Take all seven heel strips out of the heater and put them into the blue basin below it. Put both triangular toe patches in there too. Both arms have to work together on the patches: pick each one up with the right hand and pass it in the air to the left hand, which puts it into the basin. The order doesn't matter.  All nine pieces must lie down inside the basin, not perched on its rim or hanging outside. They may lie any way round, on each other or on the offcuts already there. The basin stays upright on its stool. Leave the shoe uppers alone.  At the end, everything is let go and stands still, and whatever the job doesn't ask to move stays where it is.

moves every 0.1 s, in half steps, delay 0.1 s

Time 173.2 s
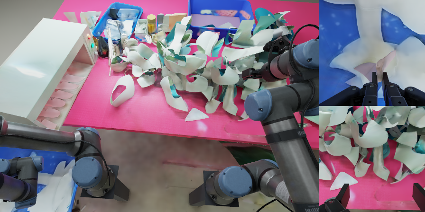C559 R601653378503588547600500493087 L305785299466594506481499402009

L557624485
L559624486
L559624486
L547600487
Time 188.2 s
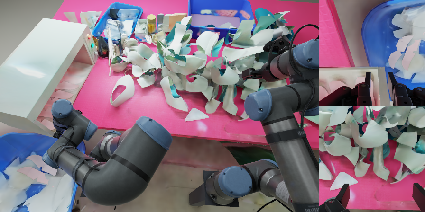C559 R601653378503588547600500493087 L374729352457590508481500402027

L525506656503500516500
L523504656503500516500
L523504656503500514500
L523504656503500514500
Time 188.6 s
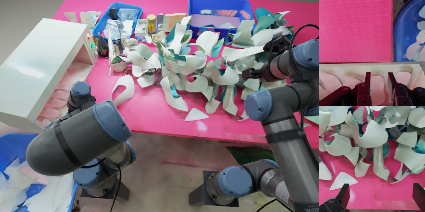C559 R601653378503588547600500493087 L379730383448585510481500402027

L517506653503500516500
L507506653503500516500
L481508647503502516500
L461510642503504516500
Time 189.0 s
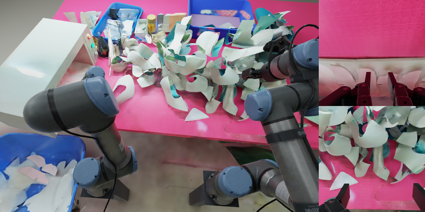C559 R601653378503588547600500493087 L381731408441580512481500402027

L438512632503504516500
L430512626503504516500
L438510594503504512500
L454508569501504510500
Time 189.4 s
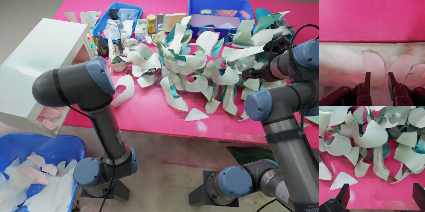C559 R601653378503588547600500493087 L371732432433573515478500402027

L476504531
L489502513
hold
hold
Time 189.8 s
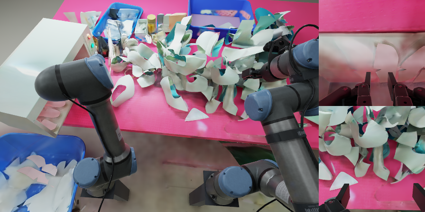C559 R601653378503588547600500493087 L366733438431571516477500403027

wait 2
L486518503
L476536505
L461556508
L457562509
L459552510
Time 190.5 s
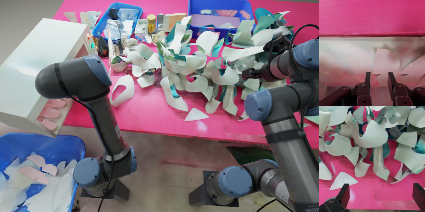C559 R601653378503588547600500493087 L361741439431571516477499403027

L465538510
L478524507
L484522505
L494516502
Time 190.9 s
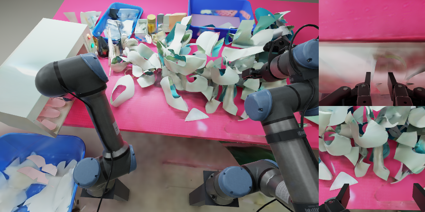C559 R601653378503588547600500493087 L356747440431571516477499403027

L496514502
L500510502500500500473
L500506502500500500474
L500502502500500500476
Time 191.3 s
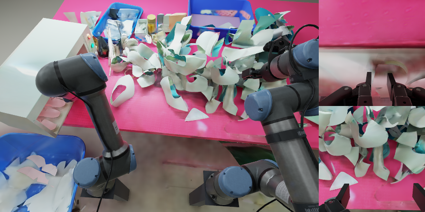C559 R601653378503588547600500493087 L355749440431571516477499403017

L500500502500500500491
L500500502500500500491
L500500500500500500491
hold
L514482503
L528464504
L550442503500500498491
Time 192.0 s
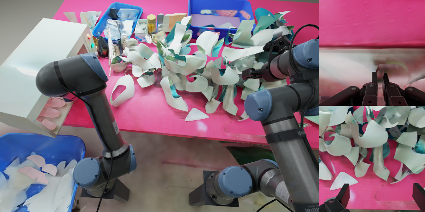C559 R601653378503588547600500493087 L357748440431571516477499403009

L560436498500500496491
L589422485498498492491
L610412475499496488491
L611398457497496482491
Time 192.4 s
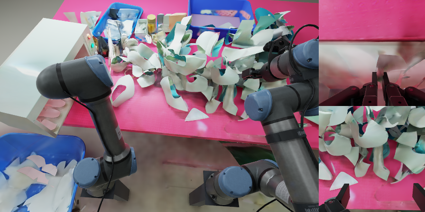C559 R601653378503588547600500493087 L372733439434574514478499402009

L596394444497496480491
L571388422495498476491
L559384411496498474491
L539392394496498474492
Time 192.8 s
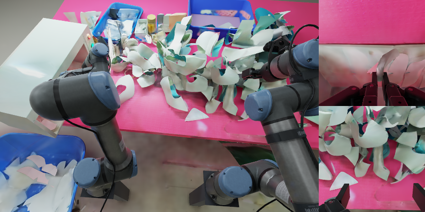C559 R601653378503588547600500493087 L386716428444582511479500402009

L529404388495498476492
L510430372495498480492
L500446364497498484492
L485472351499498488492
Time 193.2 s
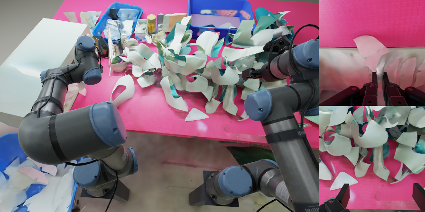C559 R601653378503588547600500493087 L390699404457590508481499402009

L479486346499500490492
L472498342498500492492
L472498340498500492492
L468504342498500492492
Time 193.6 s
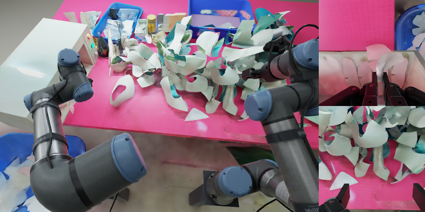C559 R601653378503588547600500493087 L386698379462592507481500402009

L463510343499500490492
L455526351499500490492
L449536355499500490492
L440552366499500490492
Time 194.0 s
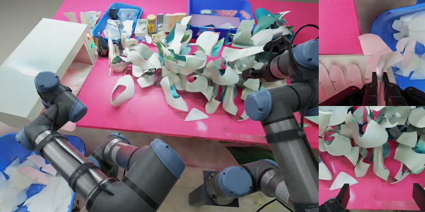C559 R601653378503588547600500493087 L378701348468595506481500402009

L434560372499500490492
L420572395498500492492
L409578412498500494492
L395586444
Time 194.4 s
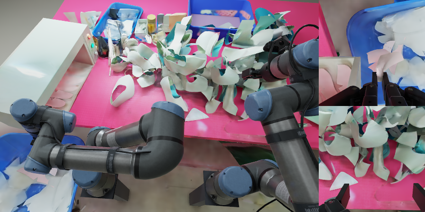C559 R601653378503588547600500493087 L366712329473596505481500402009

L390588457
L381594481502502502492
L376596490
L372600500502500504492
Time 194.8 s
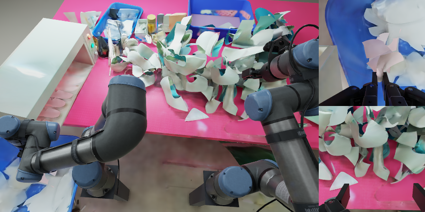C559 R601653378503588547600500493087 L345728322473596505481500402009

L372598502502500504492
L370598502502500506492
L370598504
L375598504500500506492
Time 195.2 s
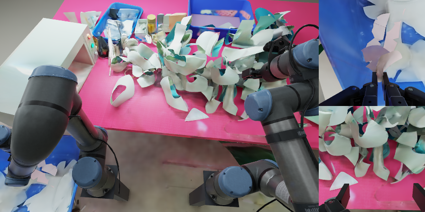C559 R601653378503588547600500493087 L321746322471595506481500402009

L382600503
L412604503502500506492
L438608502
L480612505
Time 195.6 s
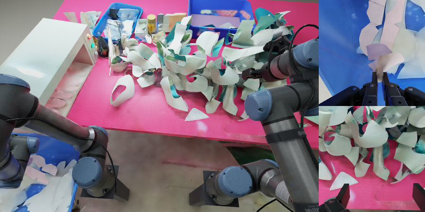C559 R601653378503588547600500493087 L301767323467594506481500402009

L500612504
L532616504
L546622505
L558624504
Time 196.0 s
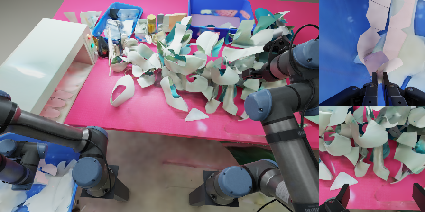C559 R601653378503588547600500493087 L303785323467594507481500402009

L558624506
L560622504
L560622506
L548598503
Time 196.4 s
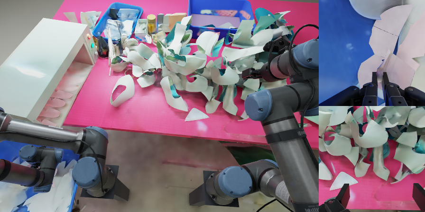C559 R601653378503588547600500493087 L315810324467594507481500402009

L536576502
L516536501
L506516500
hold
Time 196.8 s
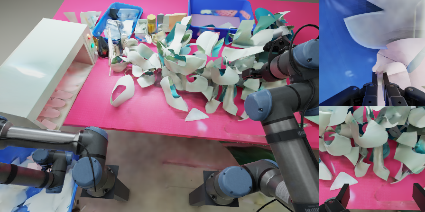C559 R601653378503588547600500493087 L319820324467594507481500402009

hold
hold
L498496500500500502518
L498496500500500502518
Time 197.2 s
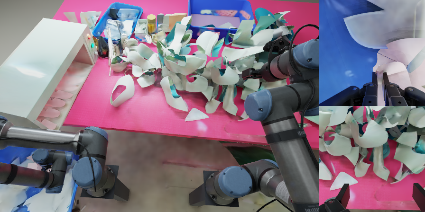C559 R601653378503588547600500493087 L319820324467594507481500402009

L506476492500500500518
L515456483498500496507
L524412465498500492500
L529384456499500490500
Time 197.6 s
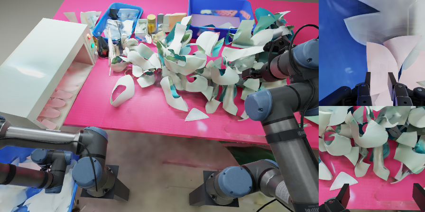C559 R601653378503588547600500493087 L321815323468595506481500402027

L539362450499500490500
L541360454498500492500
L548362467498500494500
L551366477
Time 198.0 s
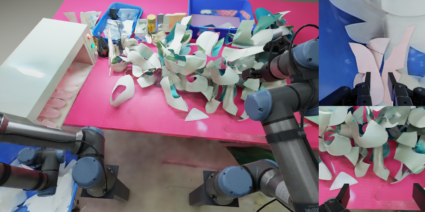C559 R601653378503588547600500493087 L328791314474596505481500402027

L562370494
L568374502
L577378521500500504500
L582382531502500506500
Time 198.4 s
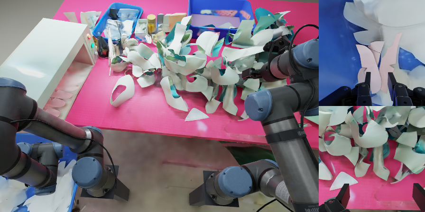C559 R601653378503588547600500493087 L341764313475597505481500402027

L589386548501500510500
L593388554503500510500
L590398568503500512500
L586404571503500514500
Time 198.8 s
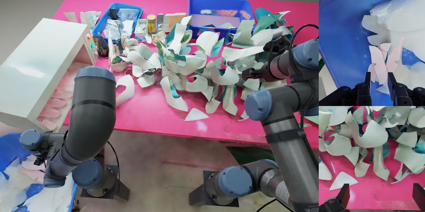C559 R601653378503588547600500493087 L358744323469595506481500402027

L575424587501500516500
L566432596503500516500
L555456616503500516500
L546466625505500516500
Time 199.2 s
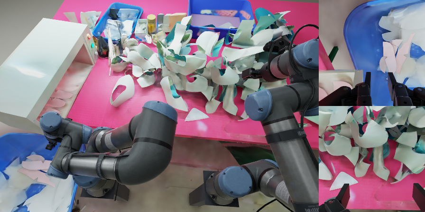C559 R601653378503588547600500493087 L369732337461592507481500402027

L535488642503500518500
L527496650505500518500
L525506656503500520500
L523506656505500520500
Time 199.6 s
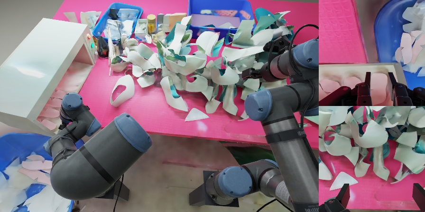C559 R601653378503588547600500493087 L375730363451586509481500402027

L511508655503502520500
L499508652505502518500
L471510645503506518500
L450510637505508516500
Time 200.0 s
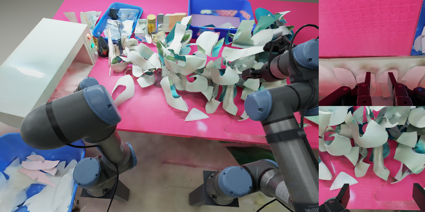C559 R601653378503588547600500493087 L376731394439578513480500402027

L426512626503510516500
L418512621503510514500
L430510592501508512500
L448508567502506508500
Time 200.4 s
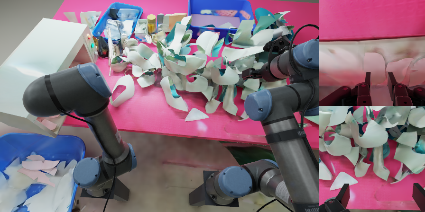C559 R601653378503588547600500493087 L364733414434573517474500403027

L476504529
L489504513
hold
hold
